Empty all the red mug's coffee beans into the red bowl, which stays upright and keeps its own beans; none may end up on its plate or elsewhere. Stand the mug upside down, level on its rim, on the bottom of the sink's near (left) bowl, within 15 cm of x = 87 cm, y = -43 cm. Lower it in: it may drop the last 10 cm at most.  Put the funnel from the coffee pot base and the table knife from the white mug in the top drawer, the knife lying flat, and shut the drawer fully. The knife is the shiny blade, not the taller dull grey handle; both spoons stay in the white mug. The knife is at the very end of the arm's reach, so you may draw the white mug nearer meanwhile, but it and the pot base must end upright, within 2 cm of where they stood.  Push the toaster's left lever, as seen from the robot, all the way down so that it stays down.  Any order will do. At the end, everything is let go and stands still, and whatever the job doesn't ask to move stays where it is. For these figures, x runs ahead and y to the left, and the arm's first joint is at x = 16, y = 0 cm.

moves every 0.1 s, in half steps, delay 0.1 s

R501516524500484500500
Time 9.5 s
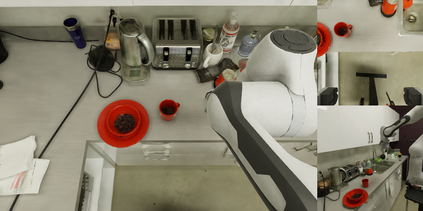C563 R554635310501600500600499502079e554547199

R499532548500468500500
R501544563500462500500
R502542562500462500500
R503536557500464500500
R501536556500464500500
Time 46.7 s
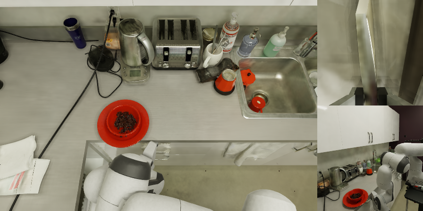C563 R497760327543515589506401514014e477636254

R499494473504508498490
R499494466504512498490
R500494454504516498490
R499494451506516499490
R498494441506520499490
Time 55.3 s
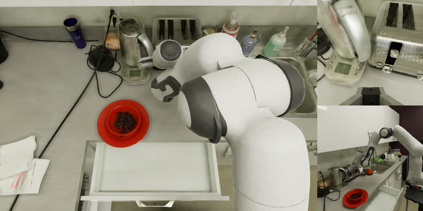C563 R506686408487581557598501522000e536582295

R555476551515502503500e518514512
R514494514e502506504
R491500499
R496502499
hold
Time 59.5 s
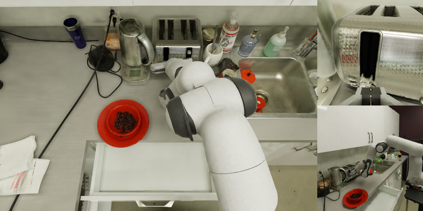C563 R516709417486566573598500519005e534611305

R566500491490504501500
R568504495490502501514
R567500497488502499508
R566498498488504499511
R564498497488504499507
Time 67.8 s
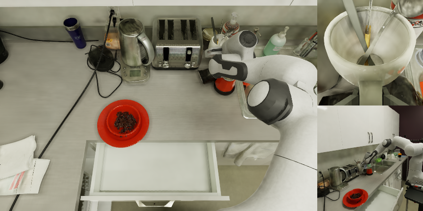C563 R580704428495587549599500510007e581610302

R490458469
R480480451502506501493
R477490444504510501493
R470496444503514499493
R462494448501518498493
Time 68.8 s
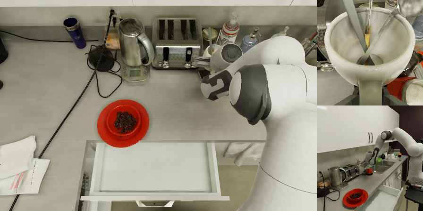C563 R564702402507588548599500484007e557586298

R450496459503522499493
R454498457503522499493
R458500458504522498493
R451500462504522498493
R447504464501520498493
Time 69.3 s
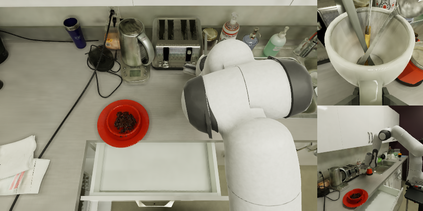C563 R549704388518587545593500462007e531583293

R450508471501522498493
R452510475501524498493
R448514480502522497493
R447518482501520498493
R462530489503516499493
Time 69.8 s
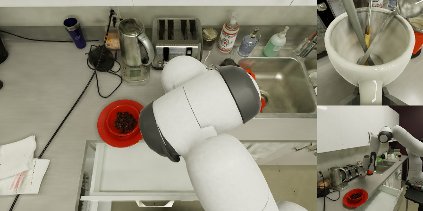C563 R537709381527587541584500445007e515586288

R474536495503510499493
R489524505
R494518508
R498518511
R499526509
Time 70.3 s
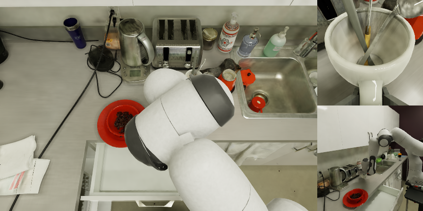C563 R534718379529587540581499441007e508593288

R497524508
R497514508
R497506508
R496508509
R496508509
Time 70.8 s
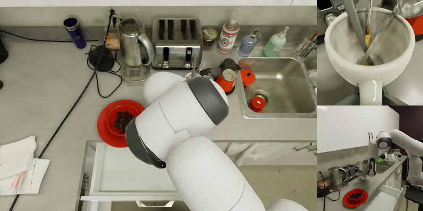C563 R534722379529587540581500441007e507597289

R497510508
R497512508
R497506508
R497502508
R497502505
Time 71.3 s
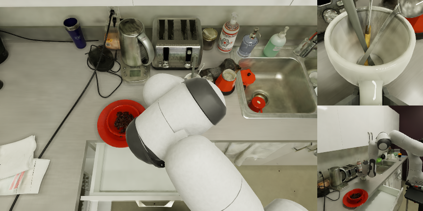C563 R534724380529587540581500441007e507599290

R497502505
R498502503
hold
R500500500500500500532
R500500500500502500532
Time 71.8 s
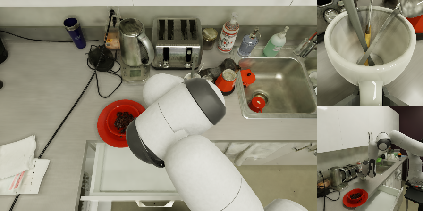C563 R533724380529587540581500441012e507599290

R500500500500500500527
R500500500500500500505
hold
hold
hold
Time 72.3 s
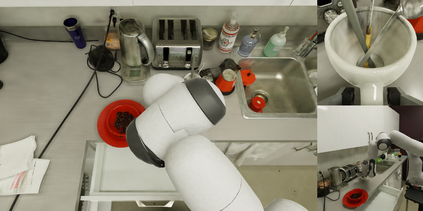C563 R533724380529587540581500441039e507597289

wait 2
R490468486
R478436471
R485418468500494500500
R501426477500490500500
R533444501505480503495
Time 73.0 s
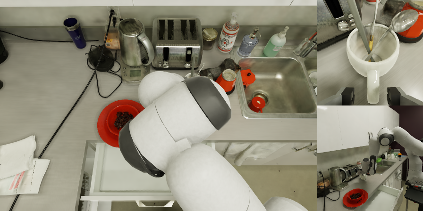C563 R530710376527587542583501444039e509587285

R545448511507472504495
R555452515507468507495
R555454518507466507500
R552454520508466510495
R552454520506466509495
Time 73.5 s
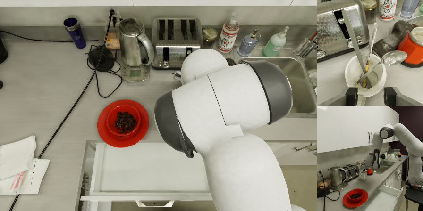C563 R544697380508584554595509471026e527577288

R528472512504480505500
R507494504
R479510498
R490502501
R511496502
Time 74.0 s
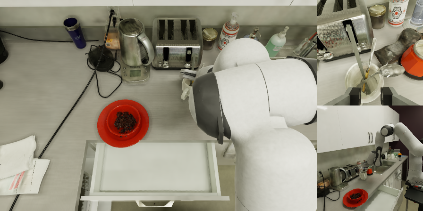C563 R547694382501583556597512479023e540574290

R507498500
hold
hold
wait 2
R504504522504490508500
R510508543511482517500
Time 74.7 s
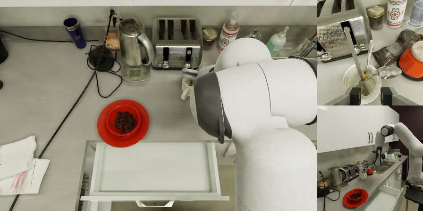C563 R546694383499583557597514482023e545576291

R526512558513478521500
R525516556513478521500
R504512555511478519500
R504510551511480517500
R508508532508488510500
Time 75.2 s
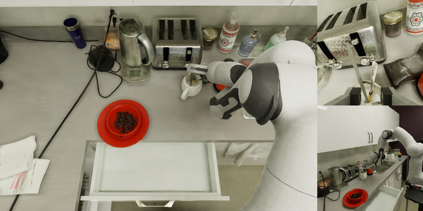C563 R551696396474573563595531504023e569586297

R502512523504494505500
R486512522501496503500e536530500
R491514525502496504500e544536498
R510508514
R504510508
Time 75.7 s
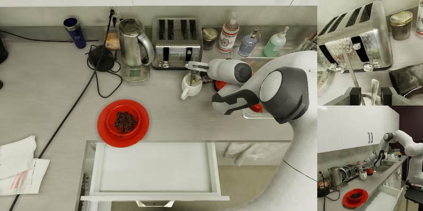C563 R552700401469571563594534508023e580595298

R489506512
R493508514
R499512512
R498512511
R498508511
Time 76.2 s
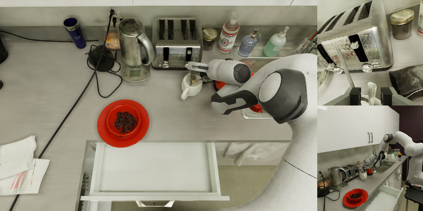C563 R550702403469571563594534508023e581598299

R498504506500500500476
R502500504500500500476
R503500502500500500490
R503500502500500500492
R502502501500500500492
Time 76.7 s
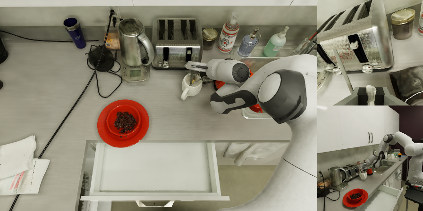C563 R550702403469571563594534508008e581599299

R502500501500500500492
hold
hold
hold
hold
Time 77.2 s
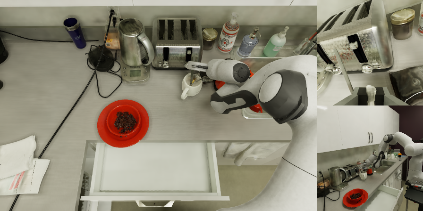C563 R550702404469571563594534508008e583599298

R501478503
R502456504
R512434508
R518432509
R523432516
R521434519
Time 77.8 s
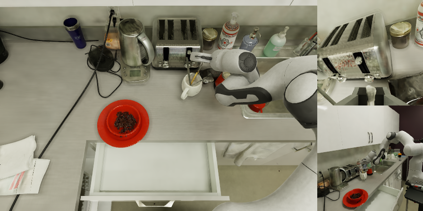C563 R554686408470571564594534507008e593595292

R515436517
R513434516
R512440496
R508448477
R499464451
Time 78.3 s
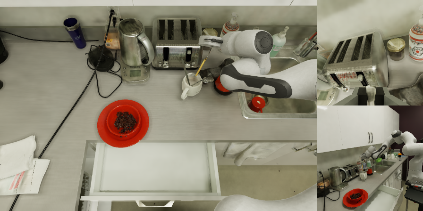C563 R559670410469571564594534508008e604592282

R496472445
R494480448
R496492471
R497494476
R495494475
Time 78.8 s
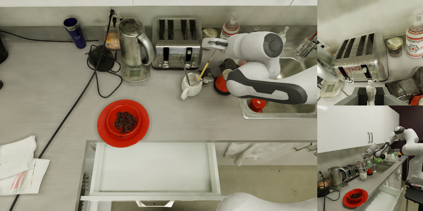C563 R559665401469571563594534508008e605583275

R496490471
R495490475
R493494481
R496496481
R498496482
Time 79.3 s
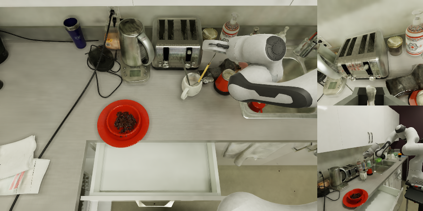C563 R559663396469571563594534508008e604580272

R498494482
R495496482
R496498488e491486496
R496500492
R497502498
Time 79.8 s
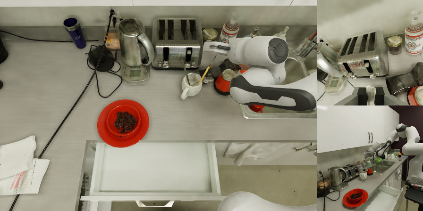C563 R559661393469571563594534508008e604577270

R497504498
R497504498
R497502498
R497502498
hold
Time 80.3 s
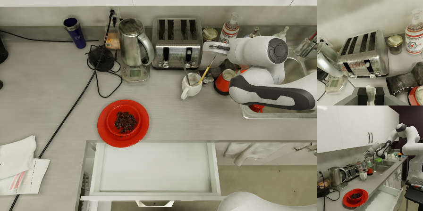C563 R559662393469571563594534508008e603577270

hold
hold
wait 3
R492506497e495498504
R472522491495496497492e487498513
R442544478487488494492e477498523
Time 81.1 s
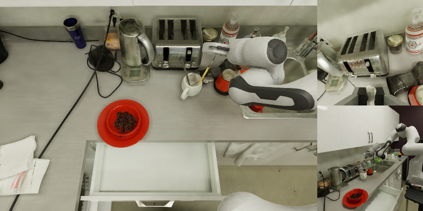C563 R555665391468573560594533510008e600577273

R418564464482484491492e467498531
R404580450477480487492e454496539
R396594433475476483492e444496544
R388600415473472479492e434496545
R389602399472470477492e424494545
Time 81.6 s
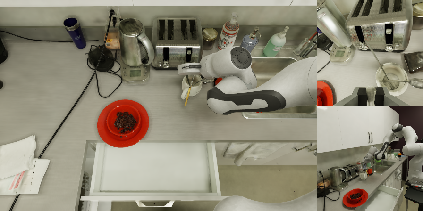C563 R530686375468587537594524523008e589576281

R401602386471468471492e414494541
R414600373471466468492e408492537
R430594364472464467492e402492528
R451584361476464464492e397492520
R470574362477464463492e397490510
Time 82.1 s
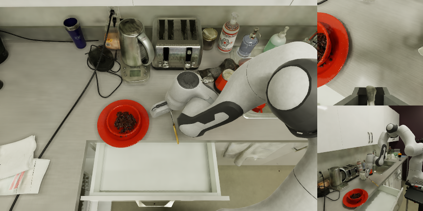C563 R508712340490599505586506550008e566574290

R487560369480466462492e398490501
R503548377482468462492e401490494
R517536389487468462492e406488485
R523524400487470465492e412490480
R531514415491472467492e421490474
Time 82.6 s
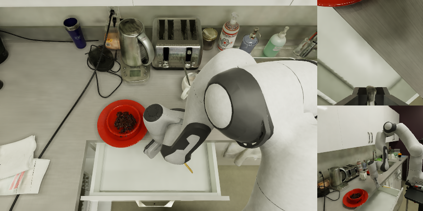C563 R509724308525596491565490575008e541572288

R535508430494474469492e430490472
R533502443496478473492e440492472
R529498457496482478492e452494475
R527496467498486482492e462494477
R520496477497490486492e473496482
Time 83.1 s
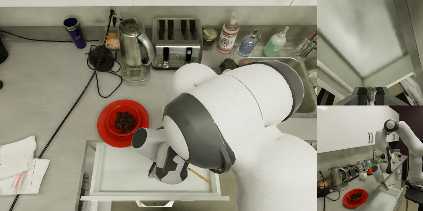C563 R517724294548587494547481586008e527570282

R512498486498494492492e485498490
R505500496e495500497
R504500501
hold
hold
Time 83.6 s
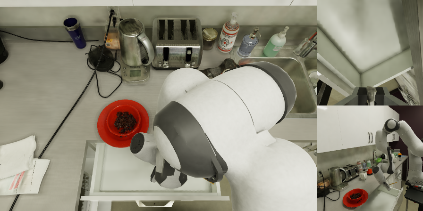C563 R519724292551586494544480588008e522572282

hold
R501530498
R501558498
R500578500
R499574504
R498566506
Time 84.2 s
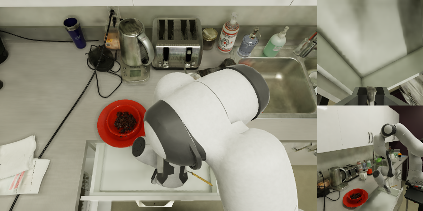C563 R519737292551586494544480588008e518581287

R499570502
R500572500
R499572502
R498570503
R499570502
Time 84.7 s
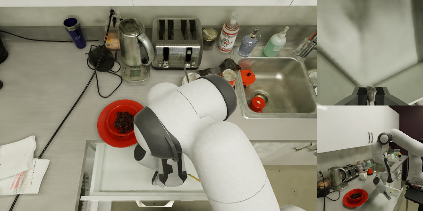C563 R519755292551586494544480588008e512598293

R500570500
R499570502
R499570502
R499564502
R500542500
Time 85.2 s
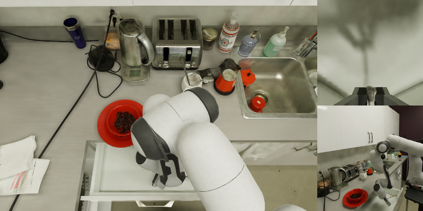C563 R519772292552585494544480588008e509614295

R500532500
R500530500
R500534500
R500530500
R500520500
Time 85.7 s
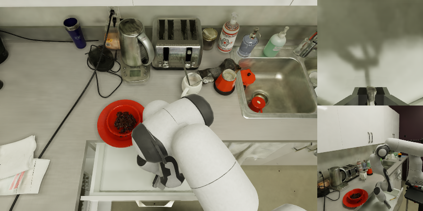C563 R519779292552586494544480588008e508623295

R501514498
R499514497
R498516499
R498518499
R501518498
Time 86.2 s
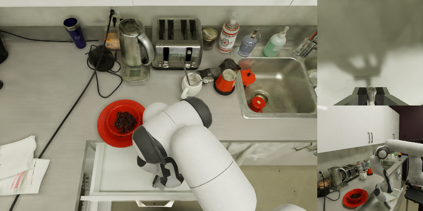C563 R519782292551586494543480588008e508626295

R501512498
R501506498
hold
hold
R499502497500500500515
R499502497500500500515
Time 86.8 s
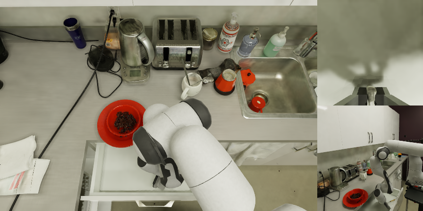C563 R519784292552586494543480588008e508627295

R498500499500500500515
R500500500
hold
hold
R500452500
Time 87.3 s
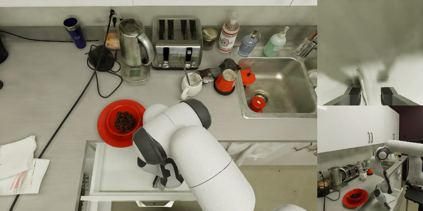C563 R519783292552586494543480588024e508621295

R500404500
R500370500502502501500
R502376497501504503500
R504388493503510507505
R502388497503514509505
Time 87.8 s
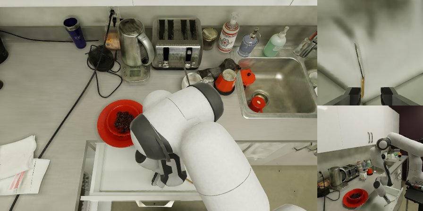C563 R518757292549587494547479586024e512600292

R501382498504516512509
R501384496504518512507
R502384494504518512510
R503386495504516512507
R503432495503508507500
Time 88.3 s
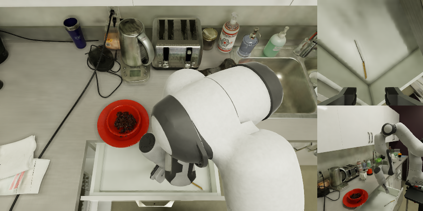C563 R518726292537592493562481576037e524574285

R503480495
R499512494
R497506501
hold
hold
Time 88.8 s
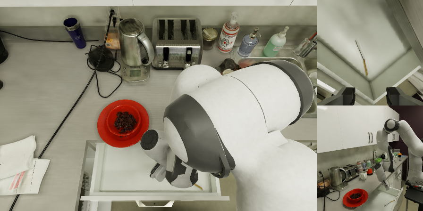C563 R518724292537593492563481575037e528568281

hold
hold
hold
R499502512502508501500e499504502
R498508539511526502500e493510507
R497516580521550504500e484520513
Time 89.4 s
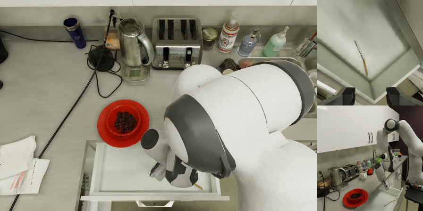C563 R518724298535594493574478563037e526570282

R501522616531568504500e472532517
R506518649539580507500e464536517
R516504674549586509500e459538514
R525488690555586511500e459538511
R531470691559578513500e457538507
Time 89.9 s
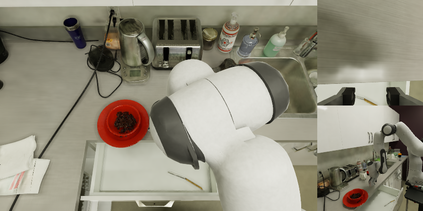C563 R522725336527596508596474489037e521576285

R528454680558568515500e459536504
R525446654552556513500e464530500
R517450615539540510500e471524500
R509468569524522507500e481516499
R504490522511508502500e491508499
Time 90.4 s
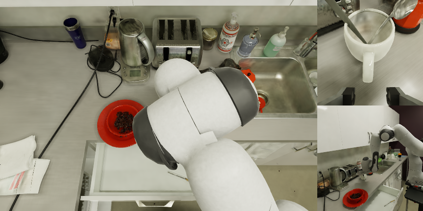C563 R527712373526590535581500441037e514582285

hold
hold
hold
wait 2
R510518514504500498500
R519530525506498494500
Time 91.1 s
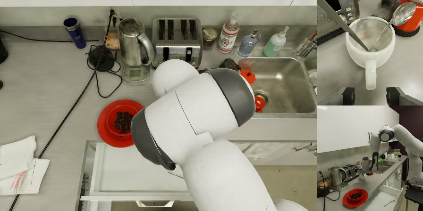C563 R528713373526590536581500441037e512585286

R516528523506498494500
R509522516504500498500
R506514513504502498500
R511522517
R507518512
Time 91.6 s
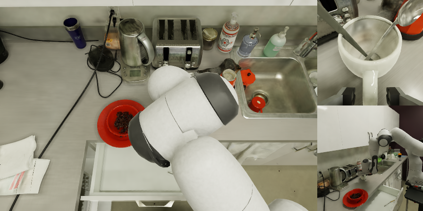C563 R532720378529587540581500441037e510592289

R503512507502500501495
R503510507500500500495
R504514508
R505516511
R504514508
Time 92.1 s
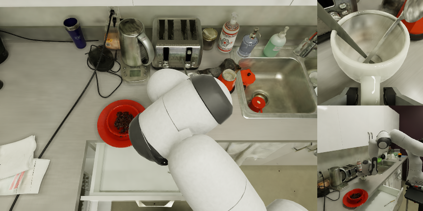C563 R533723380530587540581499441030e509596290

R504512505
R501508503500500500470
R498502503502500501470
R499502502502500501484
R500502500500500500493
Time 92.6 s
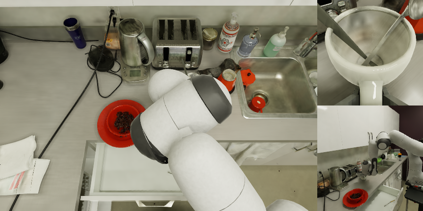C563 R533724380529587541581500441007e510598291

R500502500500500500493
R500502500499500502493
hold
hold
hold
hold
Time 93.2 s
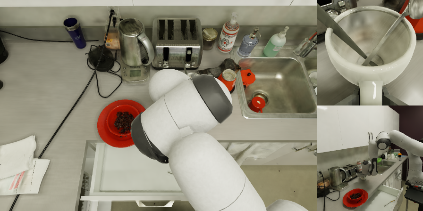C563 R533724380529587540581500441007e511595290

R500472500
R500444500
R504424501
R511428502501496498494
R525448509501490498494
R533456515500486500494
